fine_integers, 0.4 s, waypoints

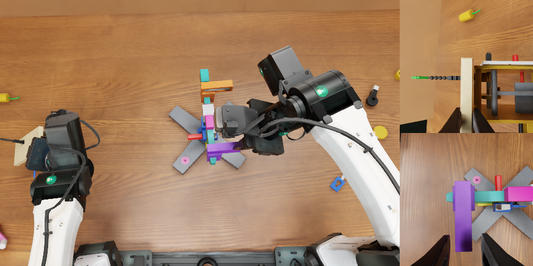R 240 -49 254, -3 50 -87, 100 5 -1, 28. L 253 384 189, 43 69 -58, 5 -66 -75, 10. Camera 21 36 913, 34 -1 -94, -2 -100 0
24015,-4884,25388,-18715,-19682,-4936,2799,25319,38420,18906,-22383,1675,-5336,996

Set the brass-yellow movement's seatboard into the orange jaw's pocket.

24020,-4879,25411,-18729,-19667,-4949,2758,27096,34541,18837,-20218,6899,-2694,0
